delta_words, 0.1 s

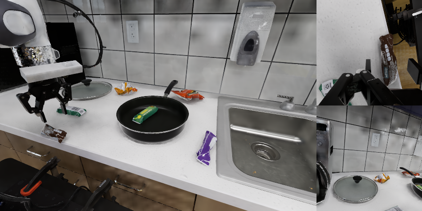R -339 272 434, 0 100 -2, -58 -2 -82, 60. Camera 362, 0 47 88, 100 -1 0

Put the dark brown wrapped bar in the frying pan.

R left 14 up 3 near 1 tipaway 1 ccw 4 close 1
